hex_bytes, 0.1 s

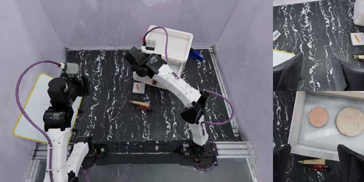R 45 696 547, 16 59 79, 98 -1 -19, 84. L -257 652 427, 13 31 94, 99 1 -14, 54. Camera 975, -1 87 50, 100 1 0

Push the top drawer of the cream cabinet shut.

7A880E7C37E084180315980080080080080080067C
